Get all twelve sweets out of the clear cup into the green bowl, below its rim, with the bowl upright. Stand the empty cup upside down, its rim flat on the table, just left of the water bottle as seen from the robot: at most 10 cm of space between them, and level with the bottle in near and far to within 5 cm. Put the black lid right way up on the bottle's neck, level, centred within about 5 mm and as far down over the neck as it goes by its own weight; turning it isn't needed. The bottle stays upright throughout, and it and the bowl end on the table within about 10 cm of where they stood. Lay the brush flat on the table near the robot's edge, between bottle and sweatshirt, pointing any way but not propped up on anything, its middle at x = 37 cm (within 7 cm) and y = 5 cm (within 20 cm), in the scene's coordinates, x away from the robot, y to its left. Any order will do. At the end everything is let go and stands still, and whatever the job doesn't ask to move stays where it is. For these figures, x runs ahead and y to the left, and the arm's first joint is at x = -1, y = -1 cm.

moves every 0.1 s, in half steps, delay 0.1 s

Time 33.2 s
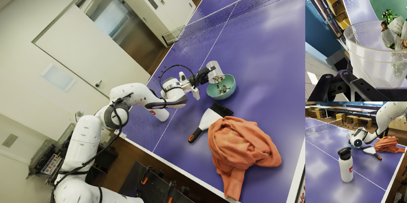C527 R494648475595527515469580552077e382561386

R496486472532506503490
R496486472534506503490
R496486470534506503490
R494486476524502502490
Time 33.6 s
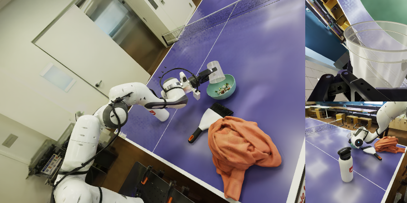C527 R495648473595527515470569566077e382560385

R490486481514500501490
R489486485508498499490
R489488489
R489488491
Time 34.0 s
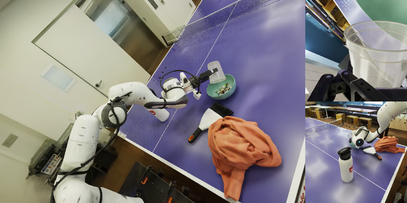C527 R495648471595527515471565570077e382558385

R489490491
R489492489
R491500489
R493504491
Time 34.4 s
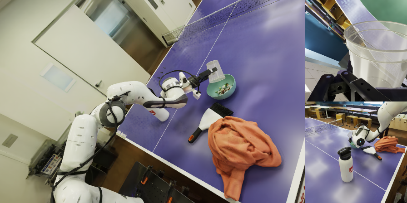C527 R495646471595526517470564570077e382556385

R496506494
R498506498
hold
hold
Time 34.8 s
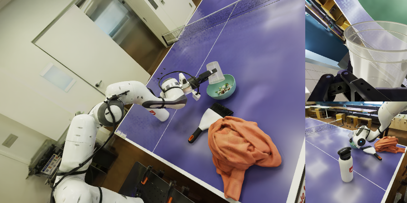C527 R494647470595527517470565570077e382555385

hold
hold
hold
hold
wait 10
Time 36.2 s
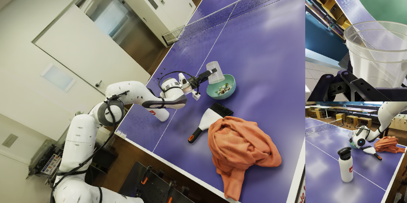C527 R494646470595526517470565570077e382555385

hold
hold
hold
hold
